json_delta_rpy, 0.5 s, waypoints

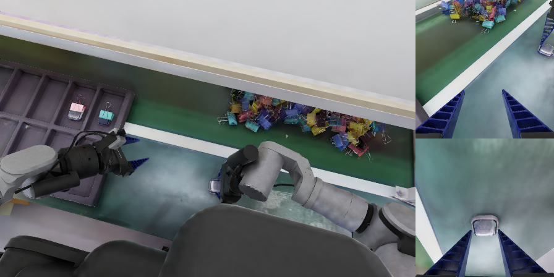R 264 24 26, -4 24 -97, -98 -17 -1, 46. L 305 281 77, 54 -58 -61, -72 -69 1, 67. Camera 130 26 876, 31 8 -95, 25 -97 0

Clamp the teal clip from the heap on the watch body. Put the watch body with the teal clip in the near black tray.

{"right": {"position": {"x": 39.9, "y": -9.9, "z": 29.8}, "rotation": {"roll": -3.8, "pitch": -7.1, "yaw": 3.7}, "grip": 0.25}, "left": {"position": {"x": -13.8, "y": -55.4, "z": -2.5}, "rotation": {"roll": -0.7, "pitch": -0.4, "yaw": -8.9}, "grip": 0.65}}
